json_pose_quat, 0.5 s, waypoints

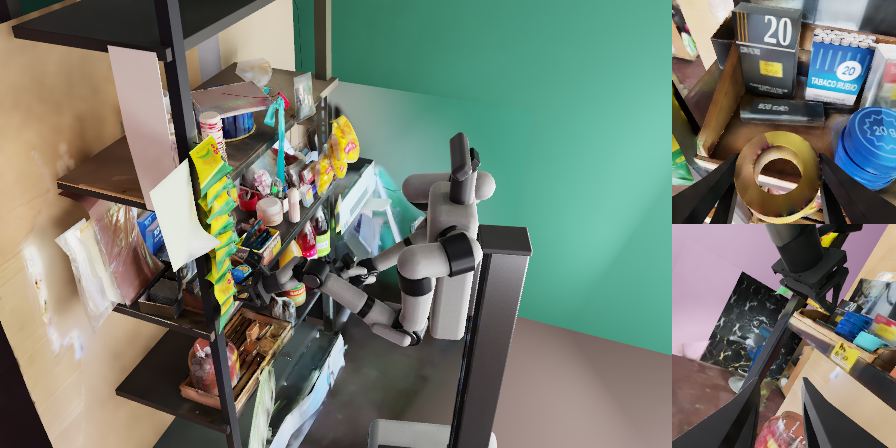R 421 -82 -36, 56 79 26, 63 -60 49, 26. L 607 69 47, 92 -1 -39, -2 -100 -1, 49. Base. Camera 185 1380 1197, 9 -82 -56, -99 -11 0
{"right": {"position": [0.421, -0.082, -0.036], "rotation": [0.169, -0.449, -0.412, -0.775], "gripper": 0.026}, "left": {"position": [0.607, 0.069, 0.047], "rotation": [0.001, 0.832, -0.009, 0.554], "gripper": 0.049}, "base": [0.000, 0.000, 0.000]}

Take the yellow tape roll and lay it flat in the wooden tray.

{"right": {"position": [0.421, -0.083, -0.036]}, "left": {"position": [0.631, 0.064, 0.029], "rotation": [-0.001, 0.832, -0.015, 0.555], "gripper": 0.044}}
